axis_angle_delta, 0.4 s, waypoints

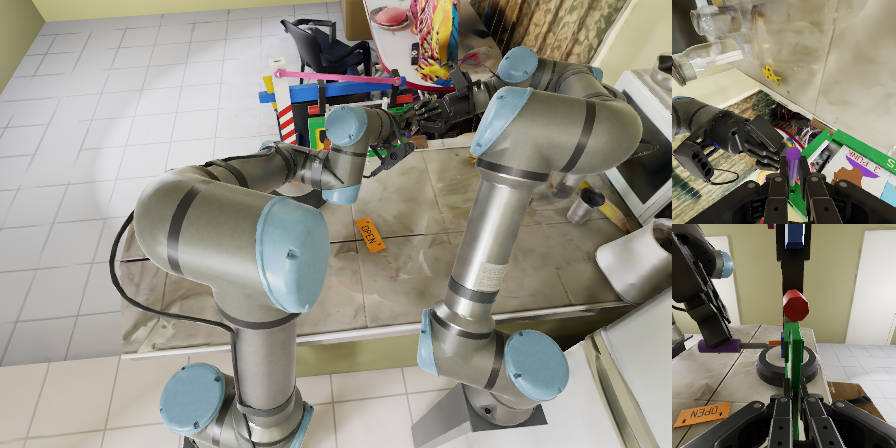R 657 -196 209, -8 97 -25, 100 8 0, 9. L 578 -172 256, 54 -56 -63, -6 72 -69, 14. Camera -155 49 945, 56 -3 -83, -9 -100 -3

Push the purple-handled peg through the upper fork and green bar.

right position: 0.0 0.4 -0.1; rotation: 0.14 -0.18 -0.97 0.1; gripper: 0.0
left position: 0.0 0.0 0.0; rotation: 0.88 0.46 0.15 0.9; gripper: 0.0
